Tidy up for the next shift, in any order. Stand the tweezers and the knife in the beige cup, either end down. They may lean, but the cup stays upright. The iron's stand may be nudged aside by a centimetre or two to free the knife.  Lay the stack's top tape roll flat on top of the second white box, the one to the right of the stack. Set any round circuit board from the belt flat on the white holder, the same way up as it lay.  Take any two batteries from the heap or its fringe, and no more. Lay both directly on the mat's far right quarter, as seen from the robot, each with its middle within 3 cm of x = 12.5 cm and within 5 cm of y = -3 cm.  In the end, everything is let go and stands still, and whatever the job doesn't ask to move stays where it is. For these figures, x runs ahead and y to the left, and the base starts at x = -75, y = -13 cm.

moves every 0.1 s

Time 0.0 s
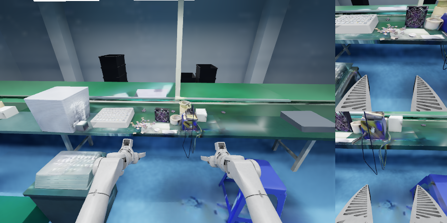C527 R572666411503565576600497499119e556604265 L448660413499562578600501501119e437604265 E500527

R497487497496493498460 L499494487495506503460 B500500501 E499497
R495473494492487496460 L499488473490511505460
R498463496491484495460 L494484468488513507460
R498462497491484495460 L493484468488514507460
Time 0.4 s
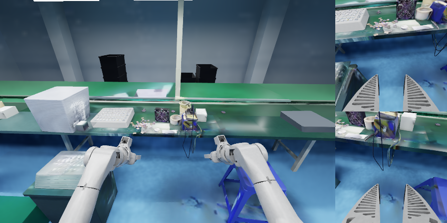C527 R568657408493573568598494517055e567603272 L449656402506572569599506485055e428601267 E500527

R500462497490484495460 L493484468490515507460
R503474499495490496480 L492489481493507505483
R507473500495491495500 L492489480491507506500e428441523
R496472494491486496500 L498487472487510506500e416416534
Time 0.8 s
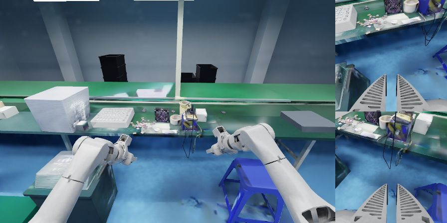C527 R563648407484578560594493534023e583595282 L451652396512577562595508471026e415592271 E500527

R507460493488483493500e593423549 L487481459483514510500e409392541
R517451492487482491500e585408554 L477477447480517513500e414376543
R526444493487482490500e569401553 L469474438477518515500e424365543
R533437502489484490500e548404547 L460471433476518516500e438359541
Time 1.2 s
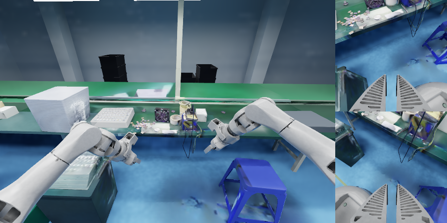C527 R560639400477589539581495558023e604572297 L458650386518585549587509452026e399572281 E500527

R525448512496492495500e525436528 L452473447481512514500e454381529
R512450515498492497500 L446469454483509514500e469392522
R499461501494487496500 L453465467487509512500e484406519
R497451505494485496500 L472461482491511509500e496421519
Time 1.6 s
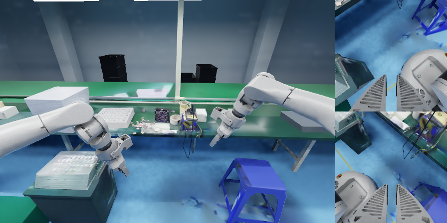C527 R564626398478594526570497571023e609550307 L447646364511597522576506435026e389538292 E500527

R495449506494485497500 L487462487493512507500
R494452507495486497500 L493464492494511505500
R494463508497490498500 L496471499497508504500
R496478507500495500500 L499476500499508503500
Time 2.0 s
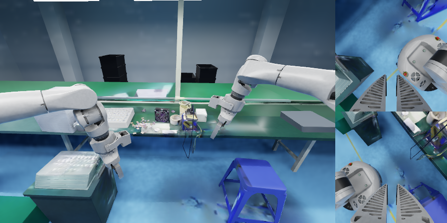C527 R562613399478596514557501582023e606535314 L444637357507599510566503425026e392519297 E500527

R498491504e500486501 L499484494497508503500
Re502489500 L500488493497508502500
R502495505 L500488497498507502500
R502497504 L500494495498504501500
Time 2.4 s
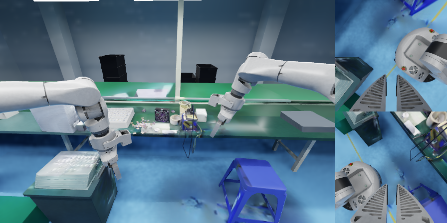C527 R562611399478596515557500582023e607532314 L444634353505600505558501419026e394512299 E500527

L500494498500505501500
L499497496500508500500e502484498
L500497495499508500500e503481498
L503489505502507499500
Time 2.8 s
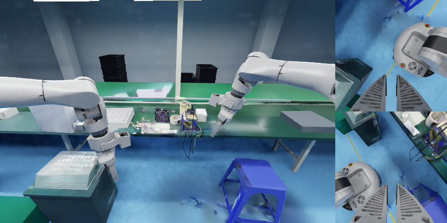C527 R562611400478596515557500582023e607532314 L443633350504600503551500414026e394508299 E500527

Re500493501 L503493503501506499500
Re500492500 L501498497501511498500
R500496504 L500499498502517497500e494487487
L503497499502511497500e497488491
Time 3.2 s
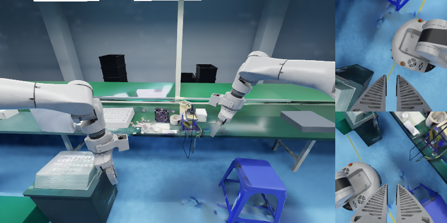C527 R562611400478596515557500582023e607530314 L442634348507600502536499407026e393505296 E500527

L505491507503504498500
L502496504
hold
hold
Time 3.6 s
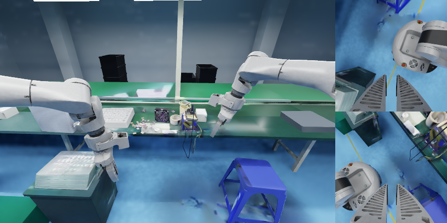C527 R562611400478596515557500582023e607530314 L443632350508600504534501406026e393503295 E500527

hold
B505499500
B510499500
B515499499
B519498499
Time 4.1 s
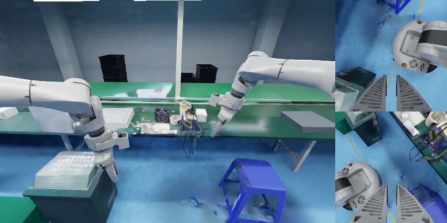C527 R562612400478596515557500582023e607530314 L443632350508600504534501406026e393503296 E500527

B522498499
B523498499
B523497500
B523497500
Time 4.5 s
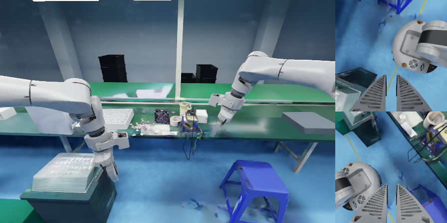C527 R563610401478596515556500583023e608529316 L445631351508600504535501406026e395502296 E500527

B523497499
B523497499
B523497499
B523497499
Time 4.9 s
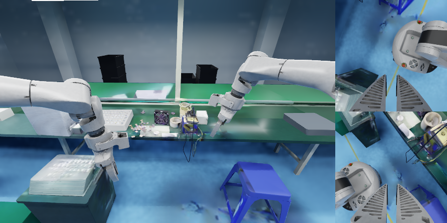C528 R562614403477596515555500583023e609533317 L445635351508600504535501407026e395506296 E500527

B523497499
B523497499
B523497499
B523497499
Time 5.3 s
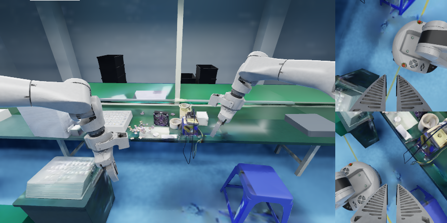C527 R561611398478596515557500582023e605530312 L442632349508600504533501406026e391503295 E500527

B523497499
B523497499
B523497499
B523496499
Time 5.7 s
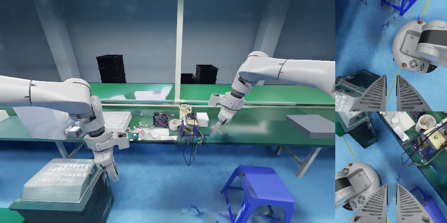C527 R560613399478596515557500582023e604532313 L441634350508600504533501406026e390505296 E500527

B523496499
B523496499
B523497499
B523497499
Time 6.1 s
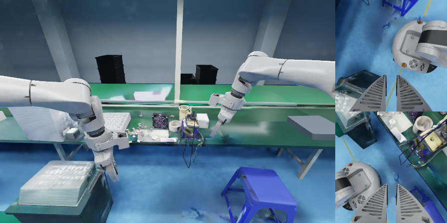C527 R560612400478596515556500583023e606531314 L442633349508600504535501406026e392504294 E500527

B523497498
B523497498
B523497499
B523497499
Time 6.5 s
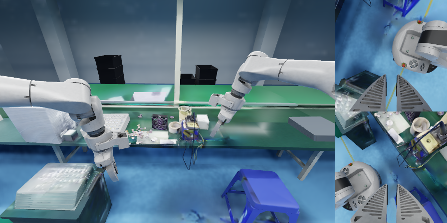C528 R560610400478596515558500582023e604528314 L441630352508600504533501406026e390502298 E500527

B523497499
B523497499
B523497499
B523497499
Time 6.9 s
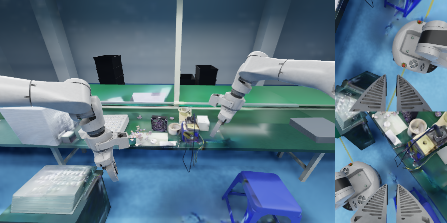C528 R565610400478596515558500582023e609528313 L446630352508600504533501406026e395502298 E500527

B523497499
B523496499
B523496499
B523496499
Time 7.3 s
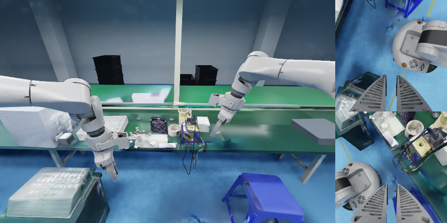C527 R562613400478596515557500582023e607531314 L443633350508600504534501406026e393504296 E500527

B523497499
B523497498
B523497499
B523497499
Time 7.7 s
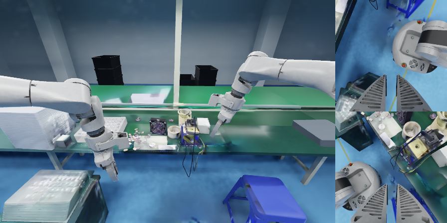C528 R565610396478596515556500583023e610529310 L446631345508600504534501406026e396502291 E500527

B523497499
B523497499
B523497498
B523497498
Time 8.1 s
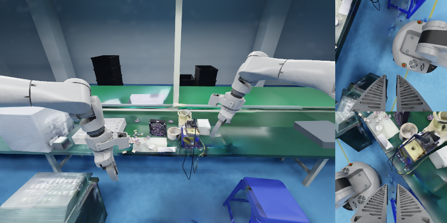C528 R562613395478596515557500582023e606531309 L443633346508600504533501406026e392505292 E500527

B523497499
B523497499
B523497499
B523497499
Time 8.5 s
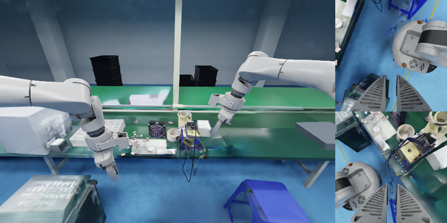C527 R563611400478596515557500582023e608529314 L445631350508600504534501406026e394502295 E500527

B523497499
B523496499
B523496499
B523496499
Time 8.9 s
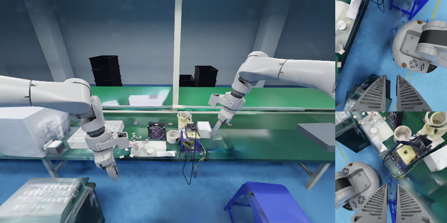C526 R563610397478596515557500582023e608529311 L445631347508600504534501406026e394502292 E500527

B523497499
B523497499
B523497499
B523497499
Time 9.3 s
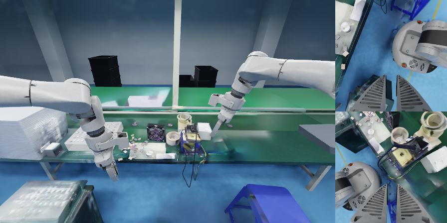C527 R561611401478596515557500582023e605530315 L442632352508600504534501406026e392503297 E500527

B523497499
B523497499
B523497499
B523497499
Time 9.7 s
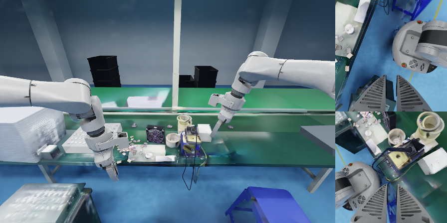C527 R561610400478596515557500582023e606529314 L443631350508600504534501406026e393502295 E500527

B523497498
B523497498
B523497499
B523497499
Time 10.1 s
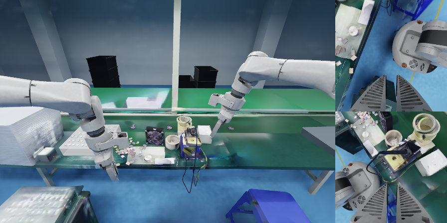C526 R561613400478596515558500582023e605532314 L442634352508600504533501406026e391505298 E500527

B523497499
B523497499
B523497499
B523496499
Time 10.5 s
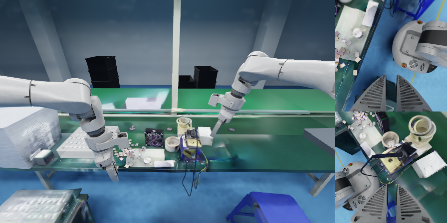C527 R563612400478596515557500582023e607531313 L444633350508600504534501406026e394504296 E500527

B523496499
B523496499
B523497499
B523497499
